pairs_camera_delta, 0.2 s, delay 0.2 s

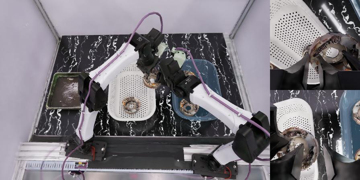R 132 -65 900, -8 -41 91, 97 19 17, 41. L 58 -84 923, 26 22 94, 75 56 -35, 18. Camera 973, -4 -48 -88

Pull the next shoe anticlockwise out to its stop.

R: position x=-4 y=+3 z=+12 rotation rx=-0.6 ry=-1.2 rz=-0.5 | L: position x=+0 y=+0 z=+0 rotation rx=-0.1 ry=-0.1 rz=-0.1 grip=-18
